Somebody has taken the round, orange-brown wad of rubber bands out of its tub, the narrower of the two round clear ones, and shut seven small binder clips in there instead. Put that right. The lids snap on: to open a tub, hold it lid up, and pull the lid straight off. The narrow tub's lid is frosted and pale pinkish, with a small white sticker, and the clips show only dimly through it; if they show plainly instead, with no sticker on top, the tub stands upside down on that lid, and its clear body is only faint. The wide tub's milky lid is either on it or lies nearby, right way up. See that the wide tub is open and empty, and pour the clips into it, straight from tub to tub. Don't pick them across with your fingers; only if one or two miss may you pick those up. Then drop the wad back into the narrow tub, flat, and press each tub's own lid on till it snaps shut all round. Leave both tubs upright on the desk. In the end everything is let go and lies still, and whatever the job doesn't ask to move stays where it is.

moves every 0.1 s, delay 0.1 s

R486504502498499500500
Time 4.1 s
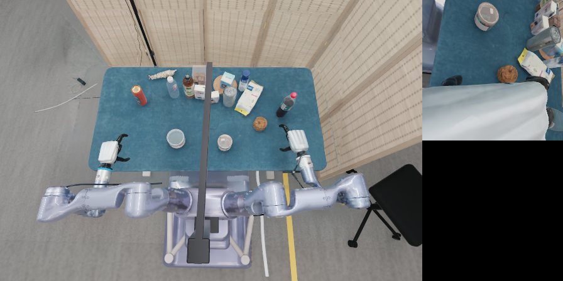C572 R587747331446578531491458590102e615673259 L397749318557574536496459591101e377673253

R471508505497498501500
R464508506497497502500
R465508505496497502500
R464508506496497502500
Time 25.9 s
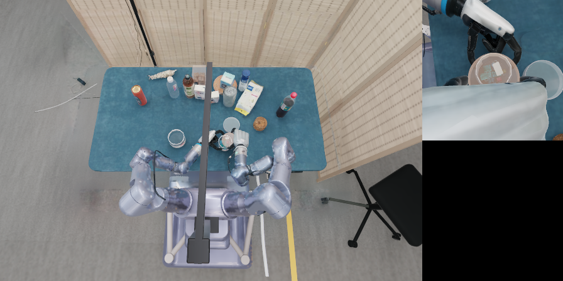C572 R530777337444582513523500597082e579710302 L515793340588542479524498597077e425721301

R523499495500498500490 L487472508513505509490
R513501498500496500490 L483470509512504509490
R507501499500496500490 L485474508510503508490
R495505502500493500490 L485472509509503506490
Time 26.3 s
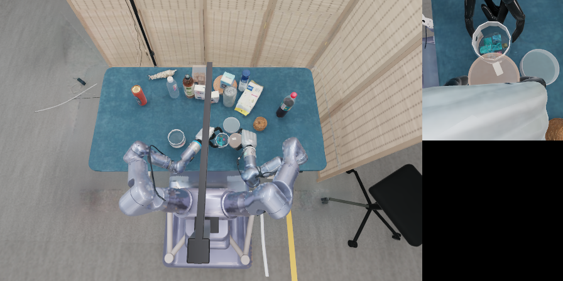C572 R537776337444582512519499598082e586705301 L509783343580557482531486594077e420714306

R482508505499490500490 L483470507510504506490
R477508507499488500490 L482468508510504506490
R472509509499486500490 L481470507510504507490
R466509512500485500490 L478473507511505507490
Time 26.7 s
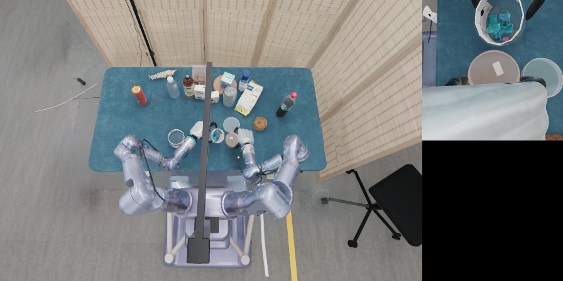C572 R530779340443582502504500600082e585702303 L500772346572568487538477590077e414704309

R467508511500487501490 L479477507510505506490
R467508511500487501490 L476485507510504508490
R467508512500486500490 L470493508511504509490
R470507512500487500490 L472496508510503508490
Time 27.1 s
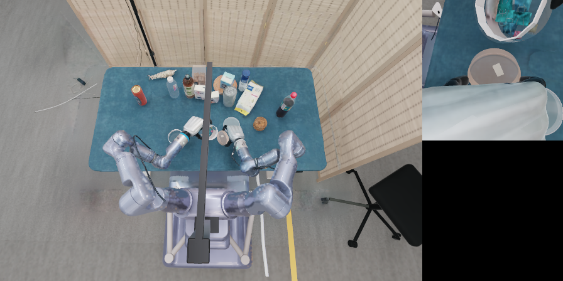C572 R517783345444582491484500599082e580699307 L490765348564577492547469583077e409695309

R470507512500487501490 L471497509510503508490
R468508512500486501490 L468497509511504508490
R469508511500486500490 L469498509510504508490
R469508511500486500490 L470498508510504509490
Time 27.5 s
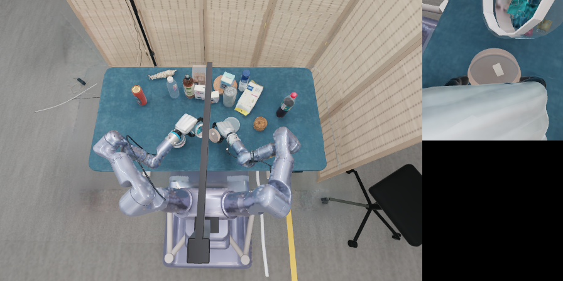C572 R504786350446582480466500594082e574697310 L478764352554584500555464576077e403691307

R468508512500486500490 L469498508511504509490
R470508510500487500490 L470499507510503508490
R473511508500488500490 L469500507511504509490
R475515508500489500490 L466500507513505510490
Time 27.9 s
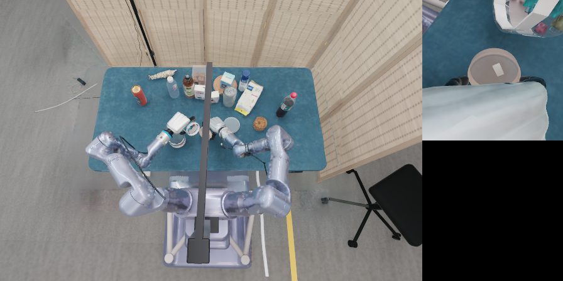C572 R493789354450582471450500586082e568698312 L467764354544589510564461566077e400688304

R483512505500492499490 L474501505509503508490
R493514501500496499490 L475502504510503508490
R498518500 L470503505514505510490
R500517499 L466506504516503511490
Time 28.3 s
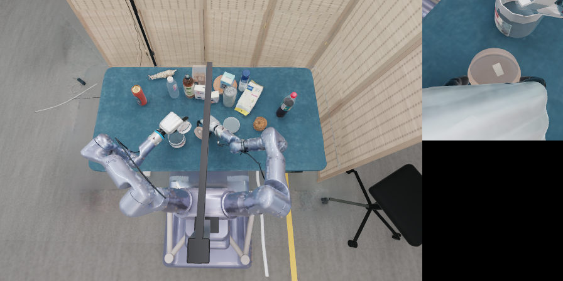C572 R487794357451581469444498583082e565703311 L454764357533591524572460556077e397689301

R504517496 L470507501516501511490
R506512497499500498524 L477508498516501510490
R504507497499500499524 L481509497517501509490
R502504498499500499512 L490507494517501509490
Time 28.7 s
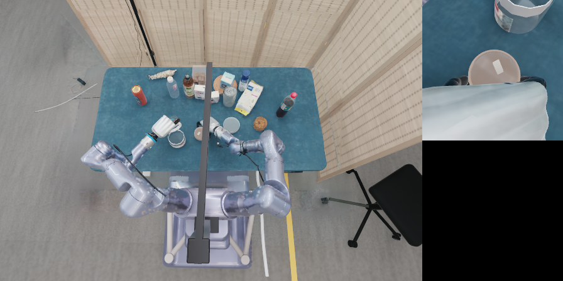C572 R488798356452582468444500583092e564706310 L444767357519587546580459544077e395697297

R501501500500500500505 L496506492516500509490
R505489503 L502504491516501508490
R511478506 L504503491516501509490
R521474509500504500500 L506503490515501508490
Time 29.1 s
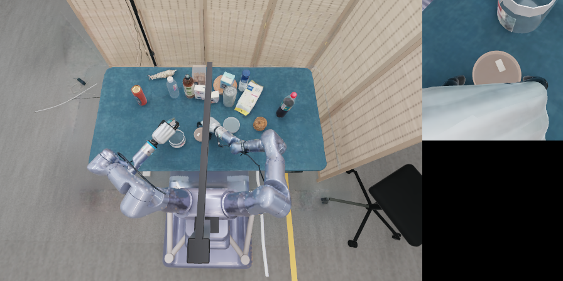C572 R490794357453582468444500583094e567703310 L443769354507575566586463534077e396707292

R526477506500506500500 L506502491514501507490
R521485504500505500500 L504502493510500505490
R524488503500506501500 L503502494508500504490
R529487501500508501500 L502501494510500506490
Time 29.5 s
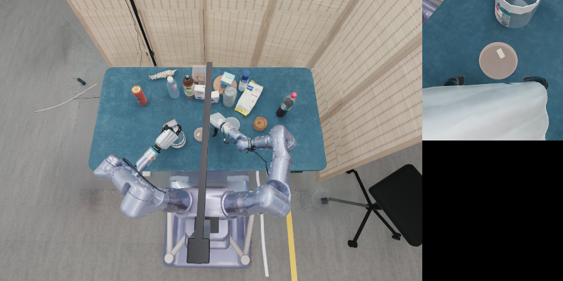C572 R499786358450581471450500586094e574695311 L445769352501563577590465527077e398714289

R536487503500510500500 L504502493511501507490
R522491502500506500500 L503502495506501504490
R523494502500506500500 L502502495506500503490
R529493501499508501500 L501502495510500505490
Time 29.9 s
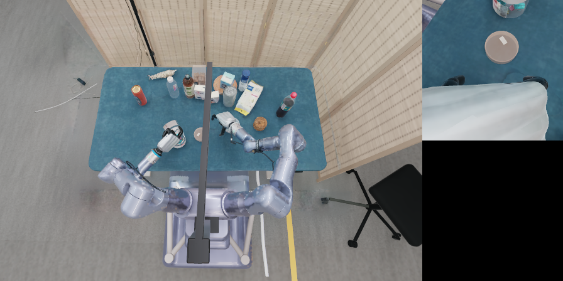C572 R510782359447581477459499591094e580690309 L445769350497553585592469523077e401719286

R538493504500510501500 L504504494511501506490
R523495502500506500500 L503503496507500504490
R523498501500506500500 L503503497505500505490
R529497501500508501500 L502503497507500508490
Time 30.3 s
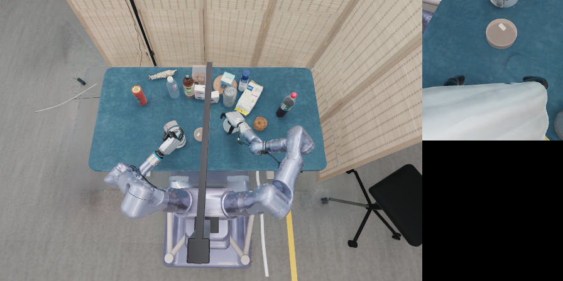C572 R521780360444581482469499595094e586688306 L446770348494542590595474519077e404724283

R538497503500511500500 L502504496507500509490
R524498501500507500500 L502503497504500506490
R524500501500506501500 L502504498504500507490
R530500501500508501500 L502504498505500510490
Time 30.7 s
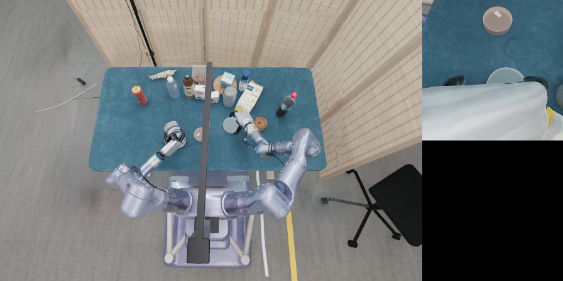C572 R533779361441580489480499598094e591687302 L447770348489533594597483517077e405725283

R538499503500510500500 L504505498505500511490
R523499502500506500500 L503503499503500507490
R524500501500506500500 L502503499503500507490
R530501502500509501500 L502503499505500511490
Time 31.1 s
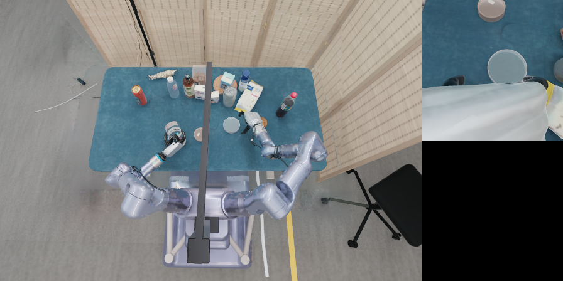C572 R547779362440580496492499600094e596686298 L448771347484524596598497517077e404724284

R538501503500511500500 L504505498505500512490
R524501502500506500500 L503504498503500507490
R525501502500506500500 L502504498503500507490
R531502502500508501500 L502503498505500510490
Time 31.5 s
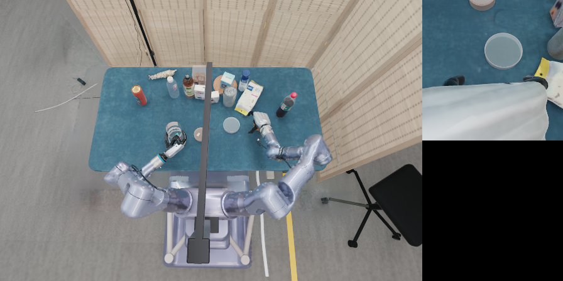C572 R556780363440580501502500600094e599686295 L449772346481517597598507518077e404723285

R539503503500510500500 L503504498505500511490
R524502502500506500500 L502503499503500507490
R523503502500507500500 L502503499503500507490
R530505502500508501500 L502502499505500510490
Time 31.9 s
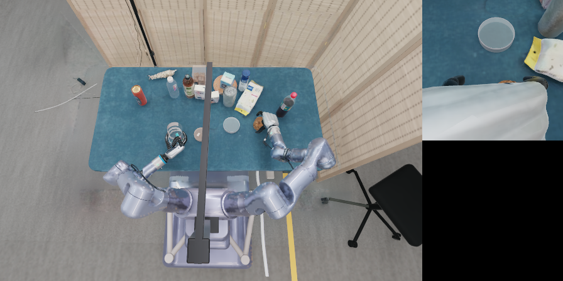C572 R568781364440580508513500599094e602686292 L450773346480508598597518519077e403722285

R536507502500510501500 L503503498504500511490
R523505501500506500500 L501503499503500507490
R517504501500505500500 L501503500502500506490
R518505501500505500500 L501502499503500507490
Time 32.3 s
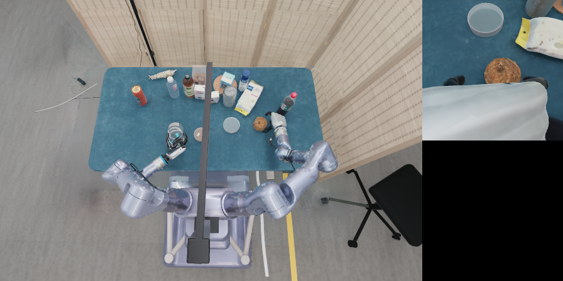C572 R579782365441579514523500597094e603687290 L451774345479500598594528520077e403721286

R519506501500505501500 L501502499503500506490
R514505501500504501500 L500502500502500505490
R511504500500503500500 L501502500501500504490
R509503500500503500500 L500501500501499503490
